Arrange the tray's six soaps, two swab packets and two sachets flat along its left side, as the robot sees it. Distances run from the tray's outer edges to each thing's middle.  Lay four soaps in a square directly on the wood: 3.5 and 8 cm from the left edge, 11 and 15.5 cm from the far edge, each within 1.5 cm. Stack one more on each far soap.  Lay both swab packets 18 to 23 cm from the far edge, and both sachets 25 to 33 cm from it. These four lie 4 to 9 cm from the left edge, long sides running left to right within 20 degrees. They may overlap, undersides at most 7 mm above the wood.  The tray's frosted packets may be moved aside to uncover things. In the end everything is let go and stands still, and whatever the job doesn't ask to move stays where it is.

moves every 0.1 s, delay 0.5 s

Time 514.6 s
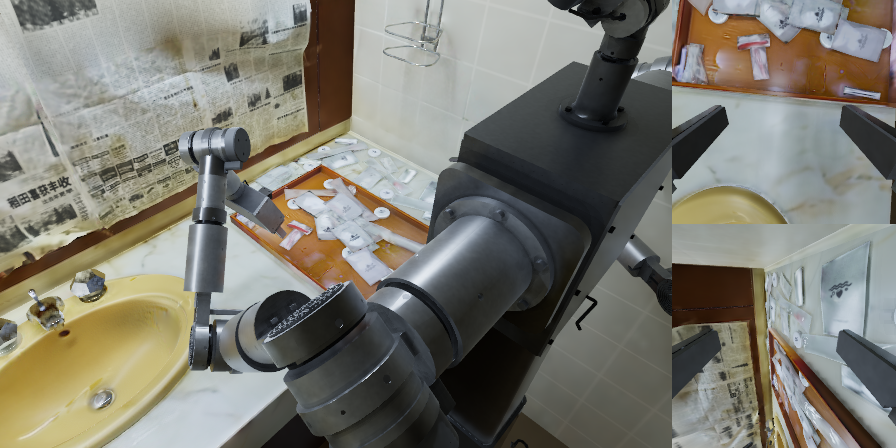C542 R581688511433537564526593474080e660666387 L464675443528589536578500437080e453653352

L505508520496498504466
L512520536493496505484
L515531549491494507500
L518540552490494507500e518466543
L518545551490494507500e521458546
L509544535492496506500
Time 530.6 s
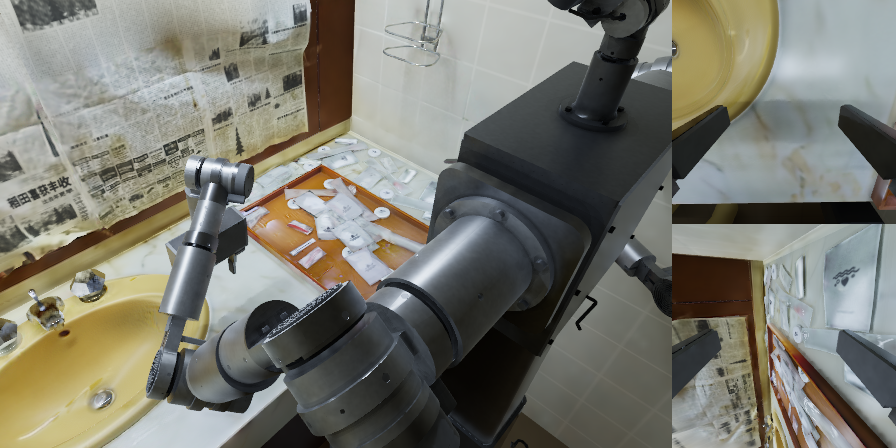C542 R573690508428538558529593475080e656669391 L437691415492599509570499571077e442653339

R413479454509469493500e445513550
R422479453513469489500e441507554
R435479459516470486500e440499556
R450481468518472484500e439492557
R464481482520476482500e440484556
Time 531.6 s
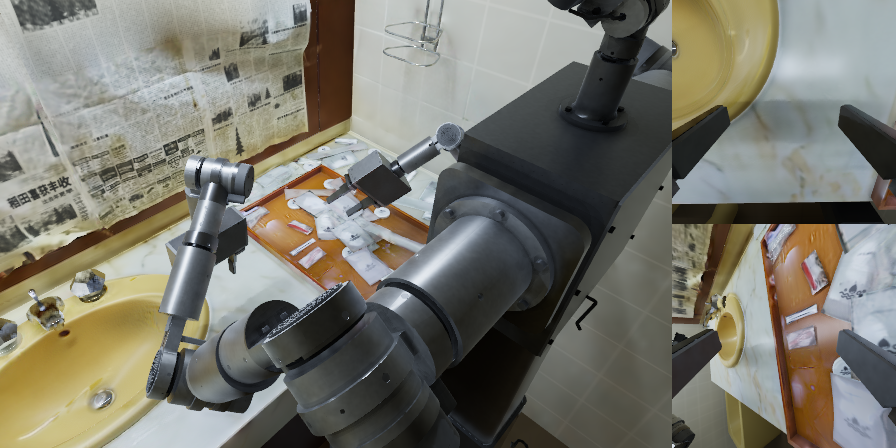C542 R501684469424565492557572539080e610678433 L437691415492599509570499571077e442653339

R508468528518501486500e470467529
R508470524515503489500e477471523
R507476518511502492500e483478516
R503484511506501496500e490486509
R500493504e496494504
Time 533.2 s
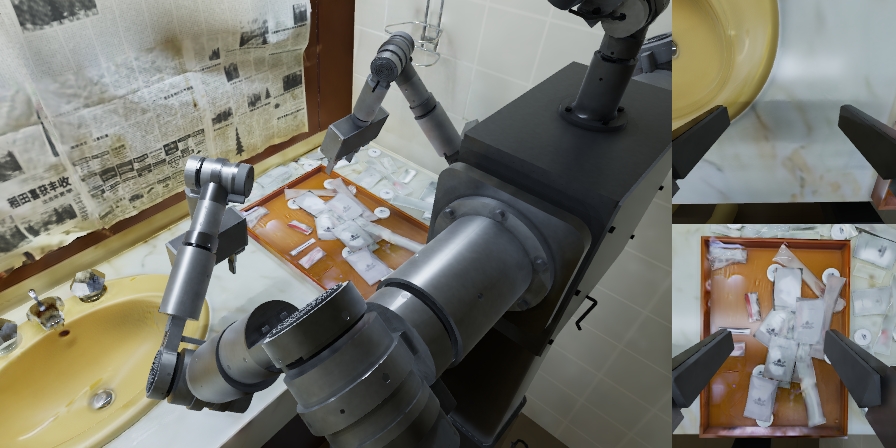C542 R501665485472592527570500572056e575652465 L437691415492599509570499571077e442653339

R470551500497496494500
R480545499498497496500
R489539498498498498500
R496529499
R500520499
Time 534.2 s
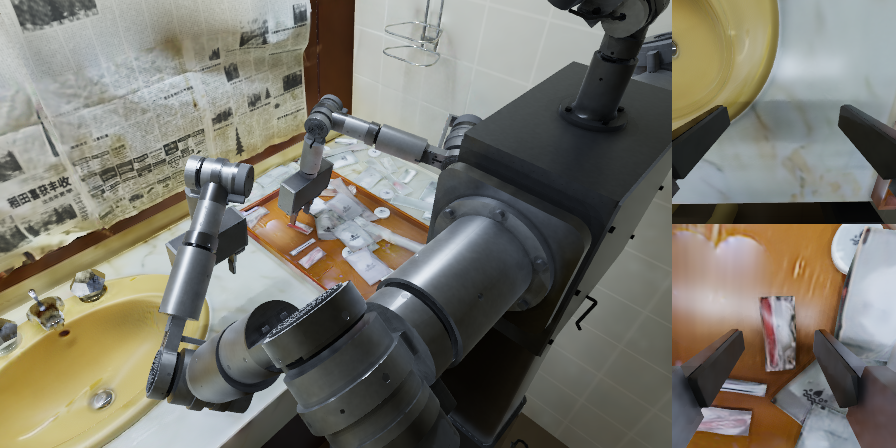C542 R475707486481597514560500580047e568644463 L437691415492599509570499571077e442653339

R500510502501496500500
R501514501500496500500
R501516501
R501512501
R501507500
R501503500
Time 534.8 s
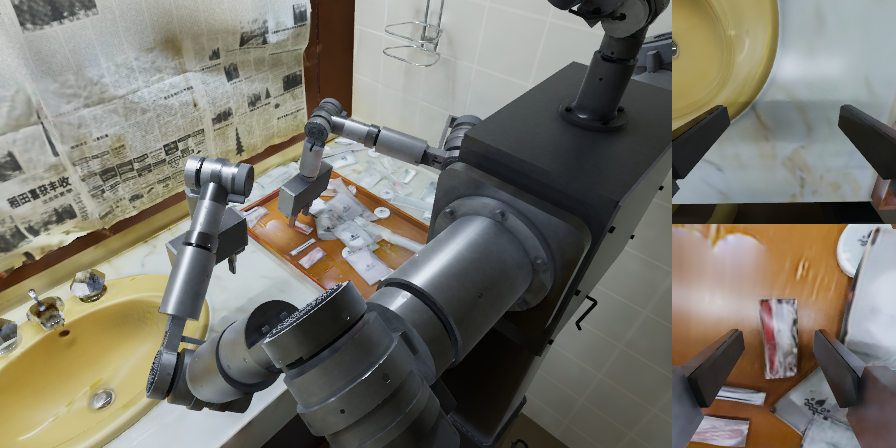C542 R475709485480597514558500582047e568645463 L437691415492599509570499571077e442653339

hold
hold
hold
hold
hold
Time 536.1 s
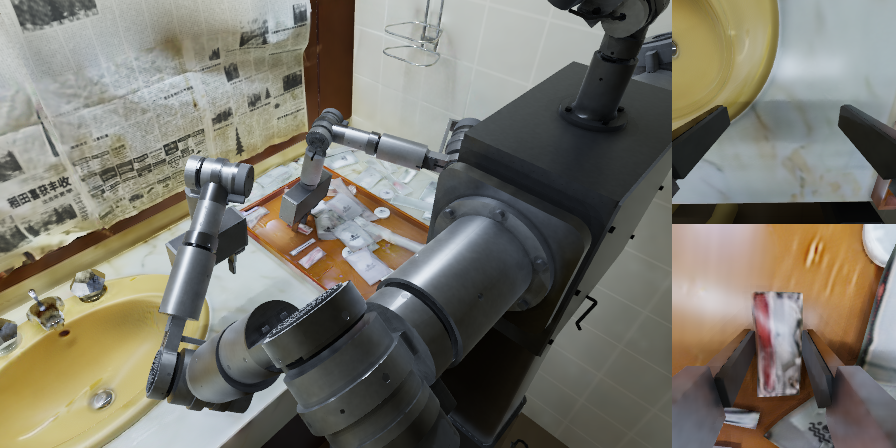C542 R475714485480597513556500583031e569646463 L437691415492599509570499571077e442653339

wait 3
R499491500
R498482501
R503478492500491500490
R509477482500482500490
R515486471500472500490
R519495464500463500490
R522501458500459500490
R524503456500456500490
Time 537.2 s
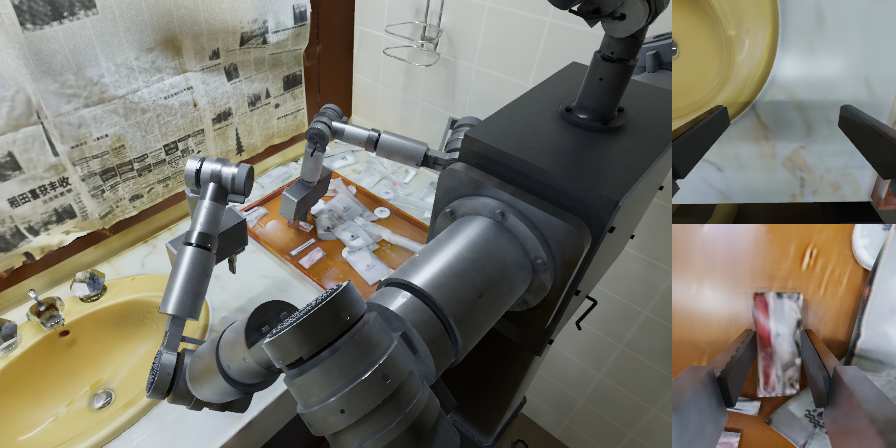C542 R476710485480597513553500585029e570646463 L437691415492599509570499571077e442653339

R523506458500458500490e516514508
R522509460500460500490e513510509
R518513470500469500490
R514515476500476499490
R508516487500486499504
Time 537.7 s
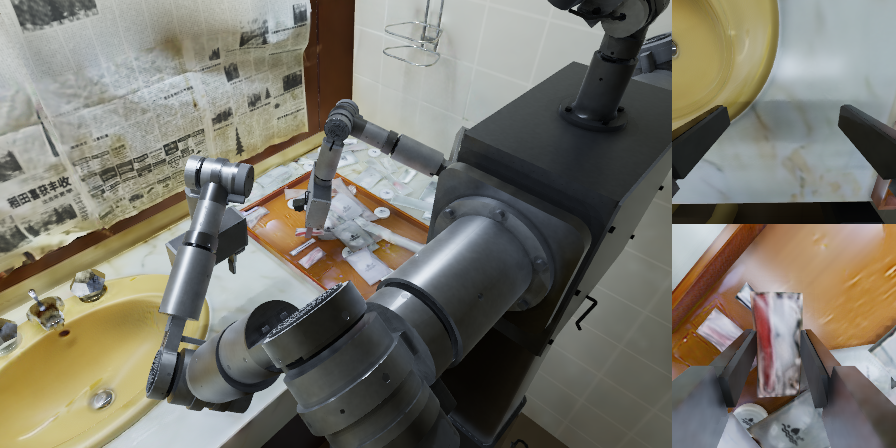C542 R484704466476597498491500600029e577655463 L437691415492599509570499571077e442653339

R502515496500496500500
R501511498500500500490
R501507499
R501504500500500500514e501499506
R501501500500500500510e501499506
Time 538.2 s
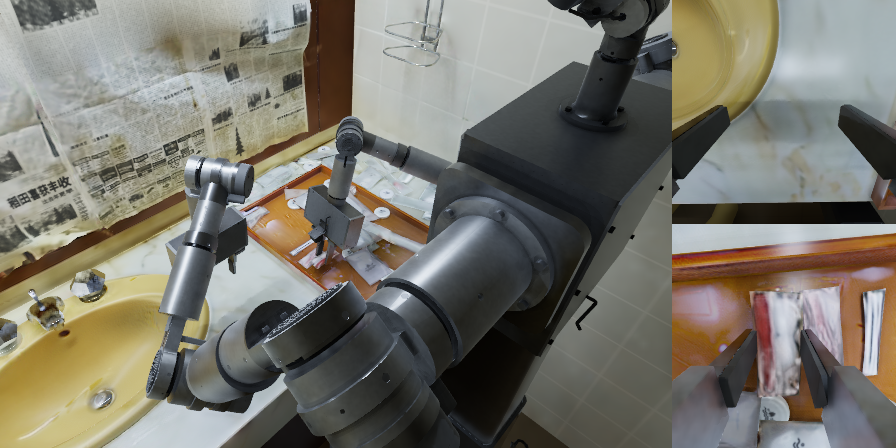C542 R493709449481597485436500576029e582660465 L437691415492599509570499571077e442653339

R501502502
hold
hold
hold
hold
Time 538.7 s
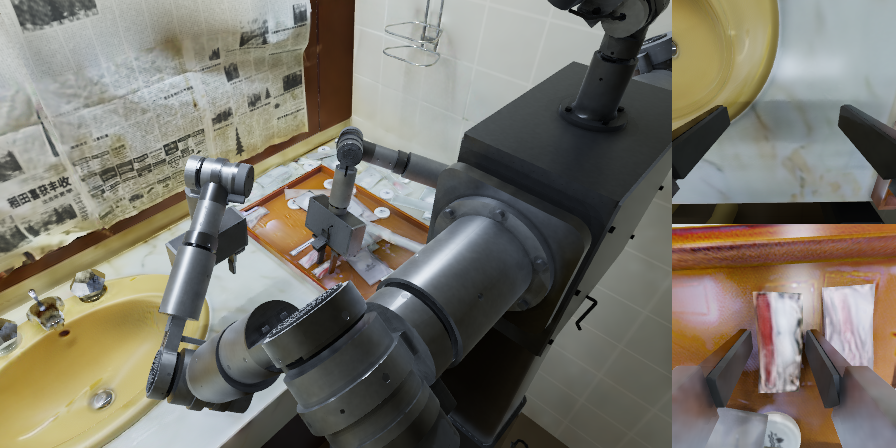C542 R494714447482597484434501575038e584661465 L437691415492599509570499571077e442653339

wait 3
R499491500
R498482500
R497477510500507501500
R497476519499513502500
R494483533498523503536
R492491547498533503536
R492497555498539504518
R491500562499544505500
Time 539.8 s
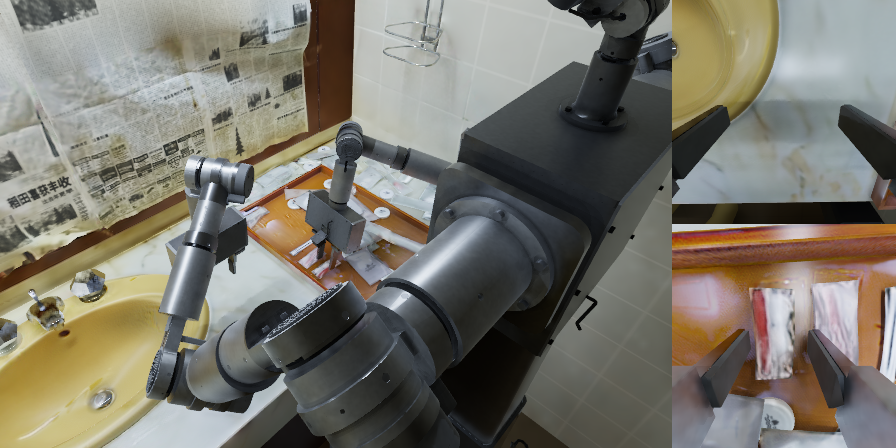C542 R494710449482597484436501577039e583660467 L437691415492599509570499571077e442653339

R491501563500544505500
R490500564501544506500
R492502557502540505500
R493504551502537504500
R494505538501528503500e490489505
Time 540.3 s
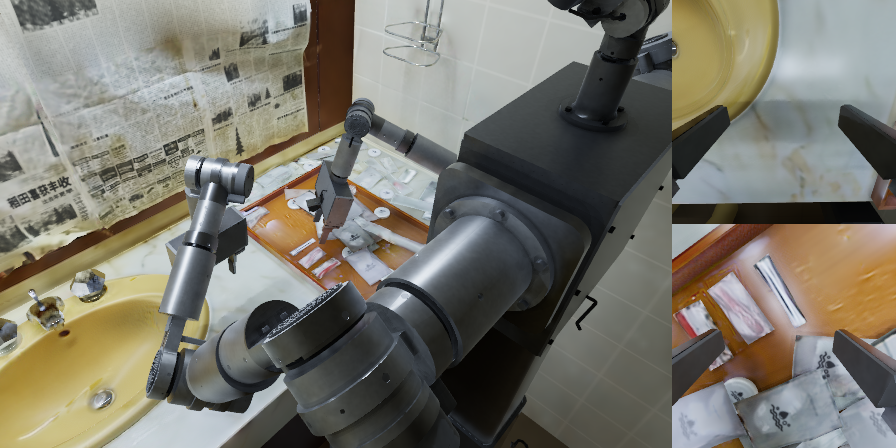C542 R489703475469595499497500600075e585660470 L437691415492599509570499571077e442653339

R494505527501519502500e490489505
R497504516501509500500
R499503503
hold
hold
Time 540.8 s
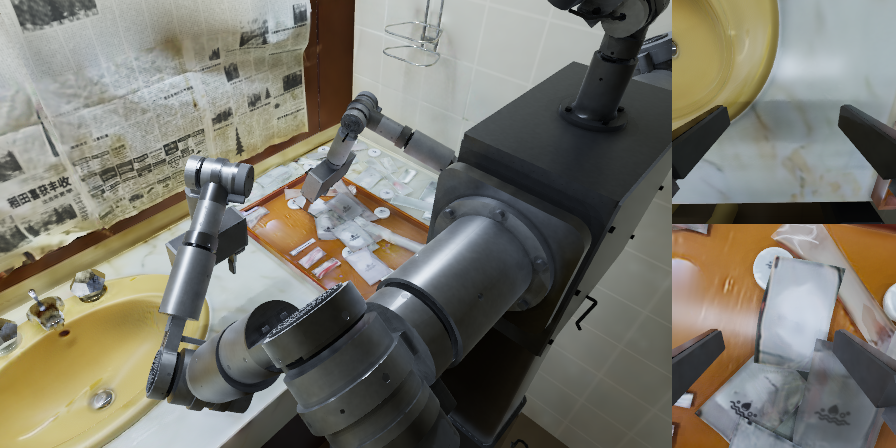C542 R486705502469592524561500579075e584659471 L437691415492599509570499571077e442653339

hold
hold
R501506499
R502510498
R502514498
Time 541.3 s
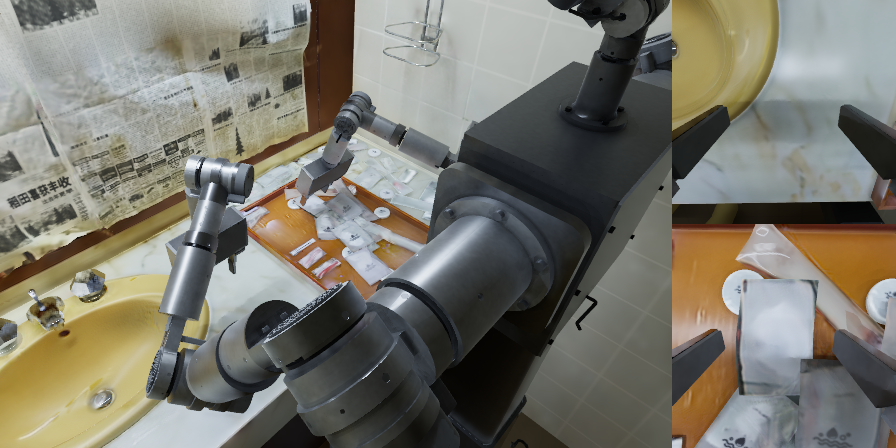C542 R485706508472592528571500571075e582657472 L437691415492599509570499571077e442653339

R502517498500501500500
R501513499
R501508499
R501504500500500499472
R500501500500500499472
R500499500500500500489
R500500500500500500491
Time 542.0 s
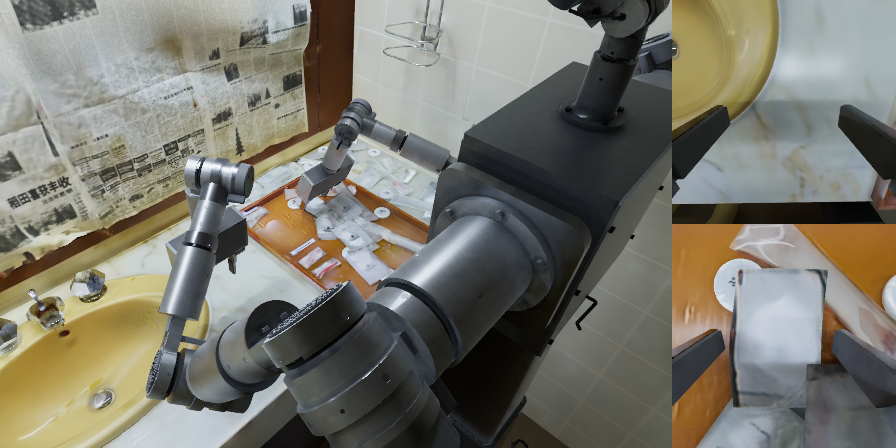C542 R484711507471591528571500571075e583658471 L437691415492599509570499571077e442653339

R500501500500500500491
R500500500500500500491
hold
hold
hold
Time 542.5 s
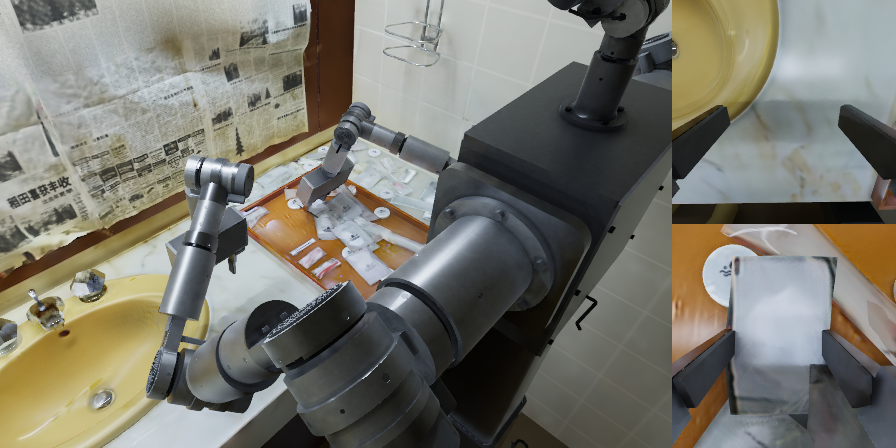C542 R485713507472592528571500571057e582658470 L437691415492599509570499571077e442653339

hold
R495496499
R491492498
R493486498
R497483499
R505480492
R511477484501501501490
R519487471501502501490
R527502459500503500490
R527511459
R524514464499501500490e521521489
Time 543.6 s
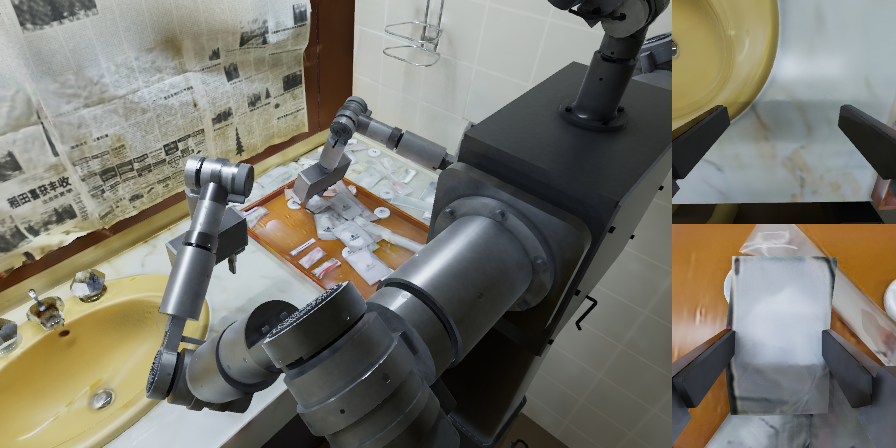C542 R483708506473592528571499571057e581657470 L437691415492599509570499571077e442653339

R514516480e515512498
R506515494
R502511499
R501508500
R501504500500501500514
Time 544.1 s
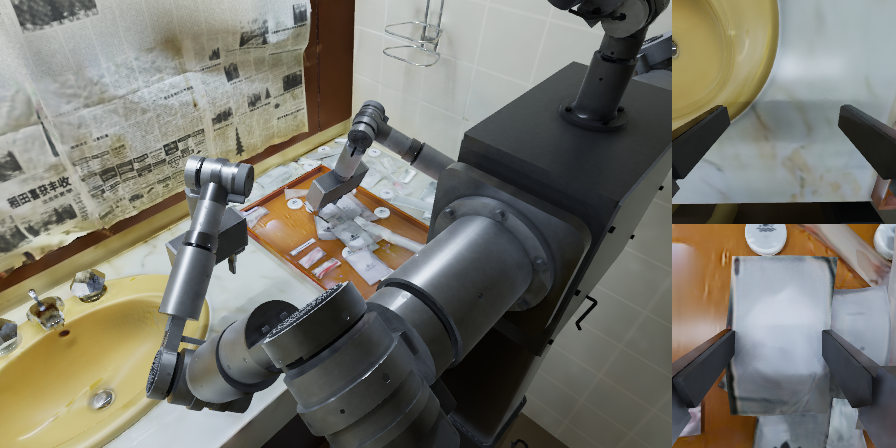C542 R494704489473591530574500568057e587664464 L437691415492599509570499571077e442653339

R501501500500501500512
Re501499505
hold
hold
hold
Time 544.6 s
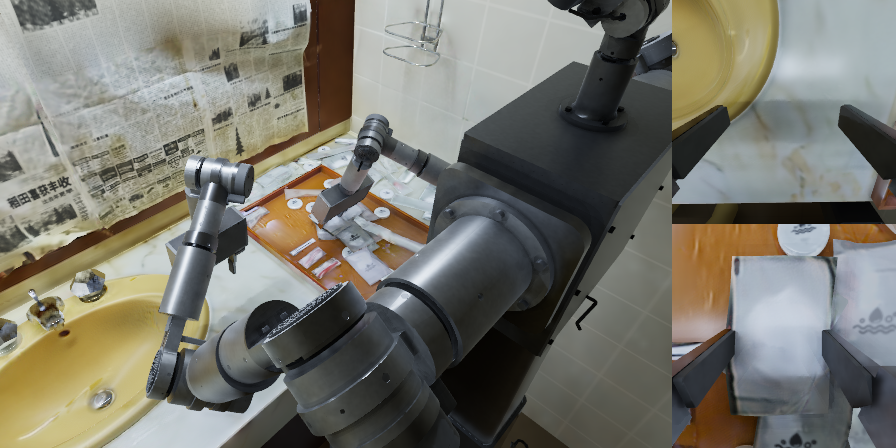C542 R496710486473592530574500567060e591668462 L437691415492599509570499571077e442653339

hold
hold
hold
hold
R498493500
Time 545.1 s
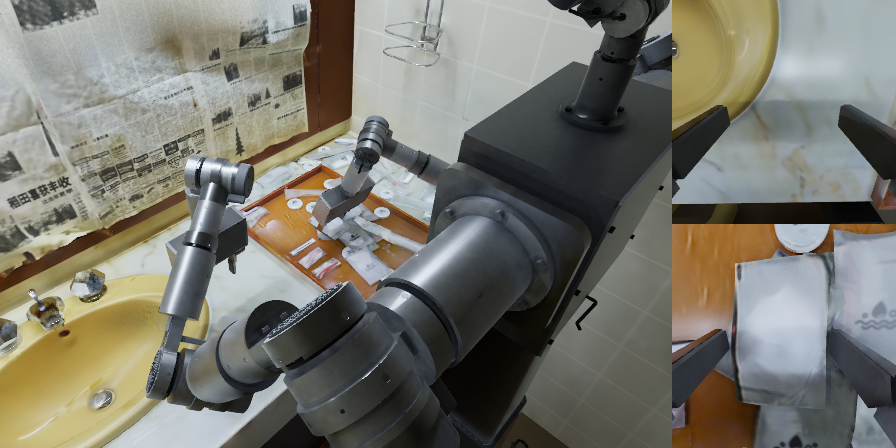C542 R497711485473592530574500567069e592668463 L437691415492599509570499571077e442653339

R497485500
R493481509501496501500
R489482519502492502500
R481491534502487503485
R474499544503483503485e501487533
R478504545503486502494
R482506540502488502500
R489506523501493502500
R498504510
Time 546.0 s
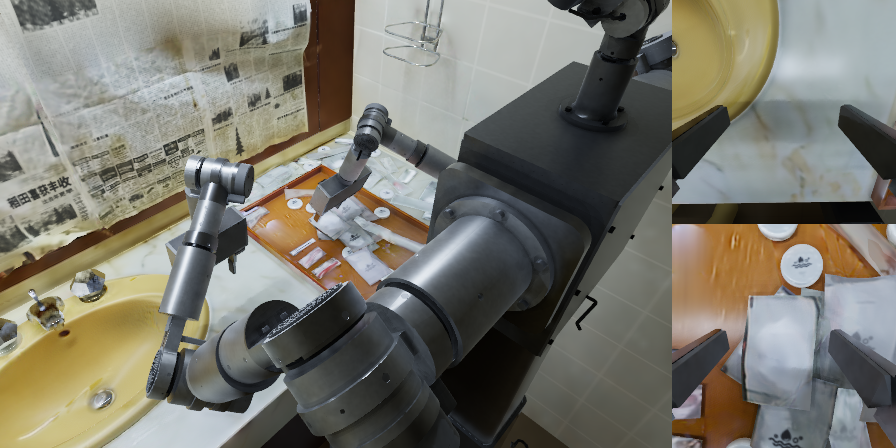C542 R493704490469591528567500574064e590665468 L437691415492599509570499571077e442653339

R500503503
hold
hold
hold
hold
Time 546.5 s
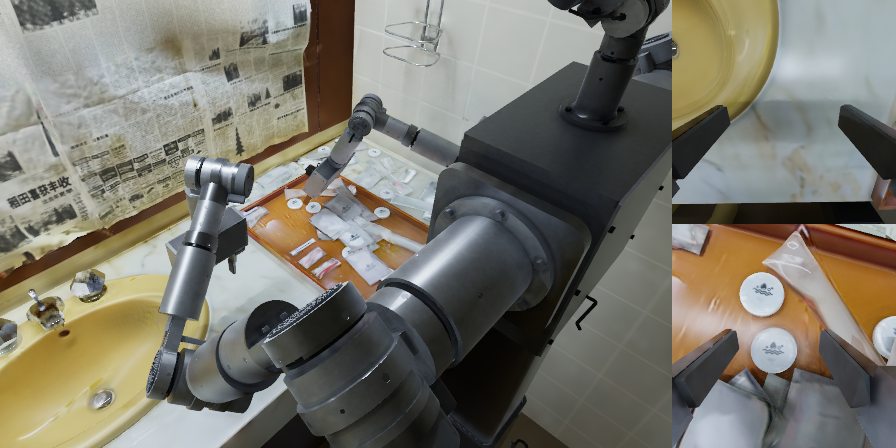C542 R483706508460588524550500587055e590660479 L437691415492599509570499571077e442653339

R500505496
R500511494
R501516494
R501519496
R501514498
R501509499
R500504499500500500478
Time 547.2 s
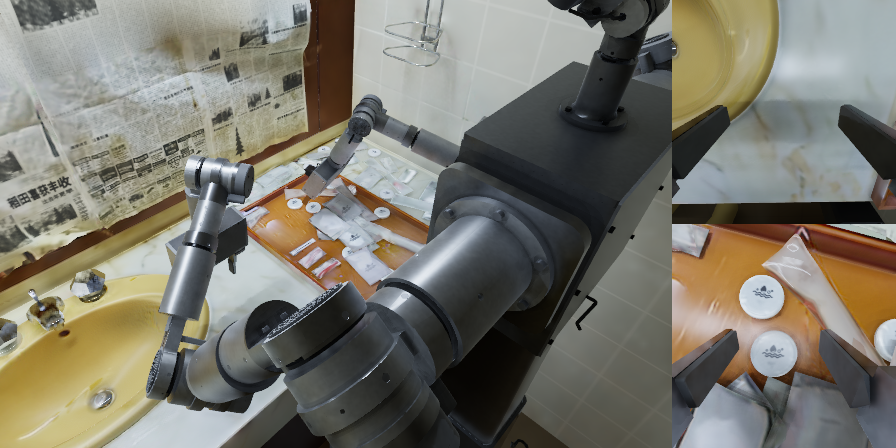C542 R483708507459588524550500587055e591661479 L437691415492599509570499571077e442653339

R500501499500500500478
R500500500500500500491
R500501500500500499492
R500501500500500499492
hold
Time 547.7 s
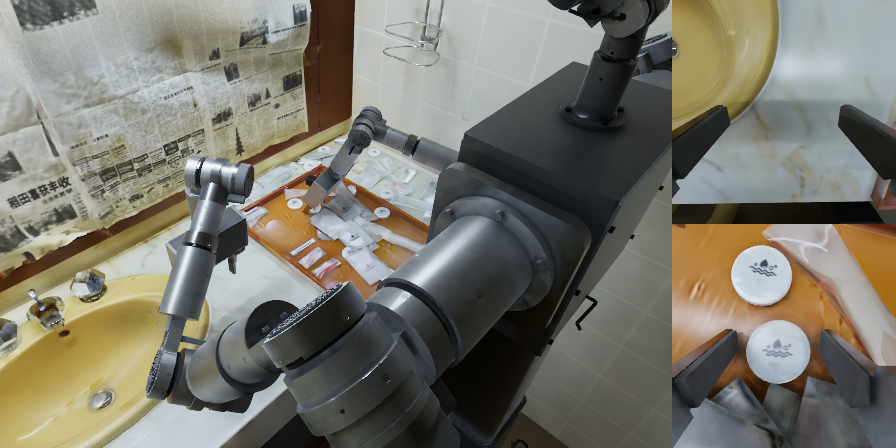C542 R483714506459588524550500587049e592662477 L437691415492599509570499571077e442653339

hold
hold
hold
R500491500
R499481500
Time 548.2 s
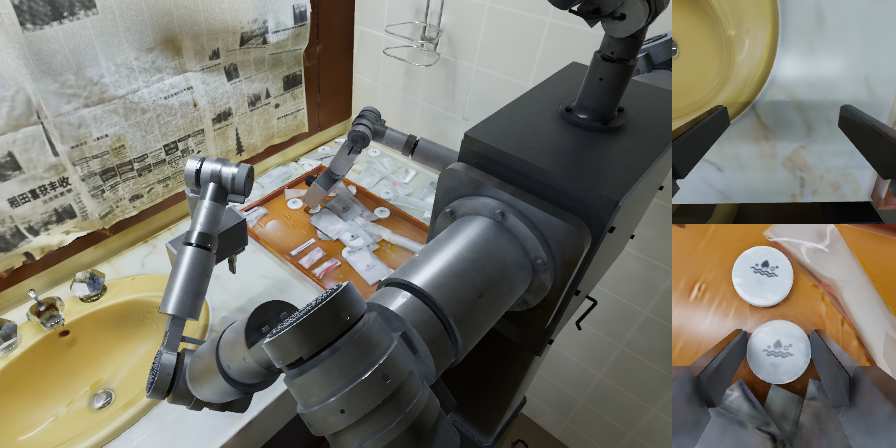C542 R483714506459588524550500587042e591662477 L437691415492599509570499571077e442653339

R488476492500493501490
R478474483500487501490
R464484472500480500490
R453494463500474500490
R451500459500473501490
R451503460499473501490
R464503470499480499490
R474500478500486500490
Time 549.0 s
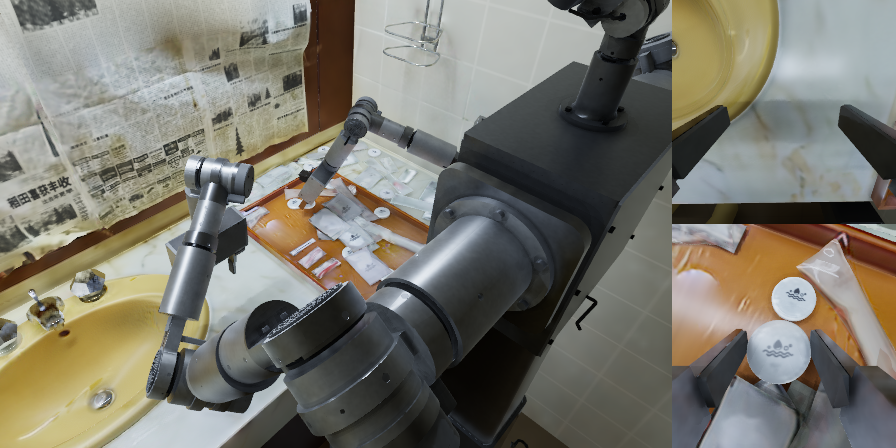C542 R477706501457589517537500593042e587657478 L437691415492599509570499571077e442653339

R485498488500493501490
R496497497
hold
hold
hold
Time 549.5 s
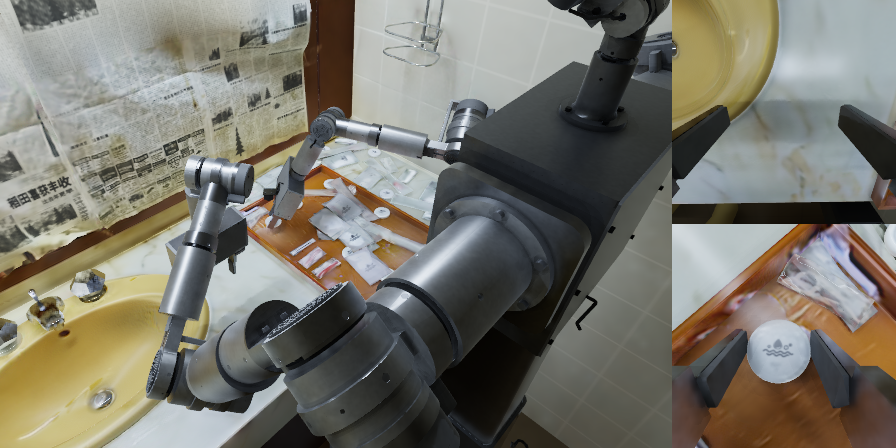C542 R455708483454589496493501600042e571643473 L437691415492599509570499571077e442653339

R501505501
R502510502
R502513501
R502514501
R500510499
R498506498
R497503498
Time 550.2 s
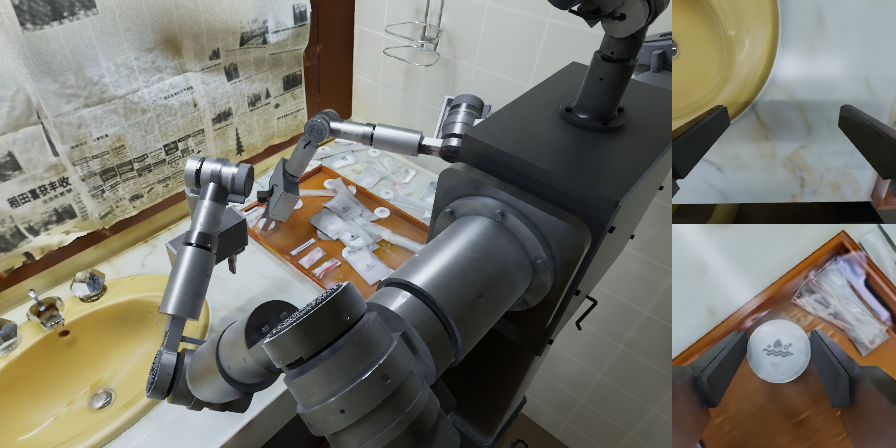C542 R453708481453588495489500599042e567640471 L437691415492599509570499571077e442653339

R498501498
R499500498501500500514
R500500499501500500505
hold
hold
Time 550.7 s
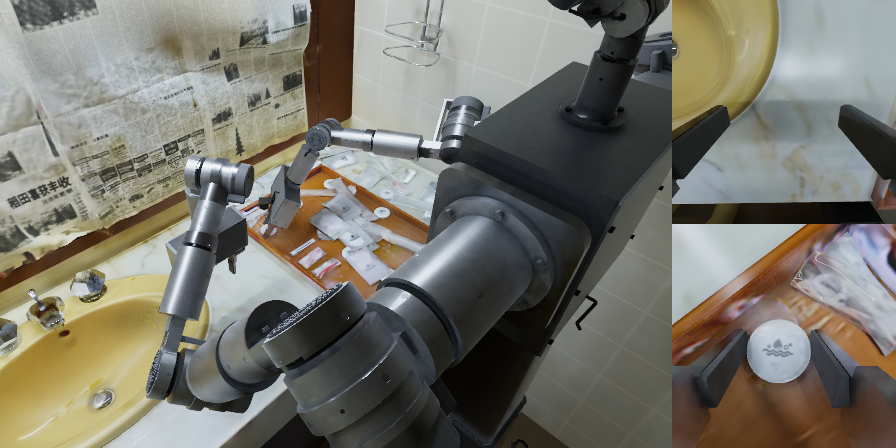C542 R453714482453588495490501599042e567640470 L437691415492599509570499571077e442653339

hold
hold
hold
hold
hold
